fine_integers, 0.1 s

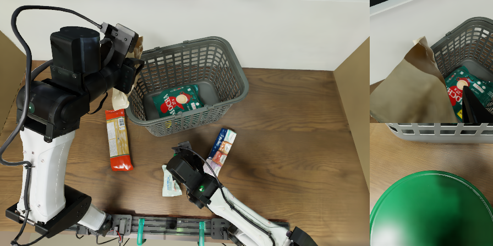R 234 -35 119, 57 22 -79, 34 -94 -2, 68. L 405 99 472, 81 -25 -54, -39 -91 -16, 36. Camera 70 -45 893, 38 1 -93, 4 -100 0
23374,-3452,11903,-28156,-4846,-9613,6842,40529,9916,47235,26284,-6615,14865,3571

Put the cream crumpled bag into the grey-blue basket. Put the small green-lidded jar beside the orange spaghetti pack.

24449,-753,12301,-27892,-5177,-10478,6368,42147,6415,48122,25339,-7973,15882,3188
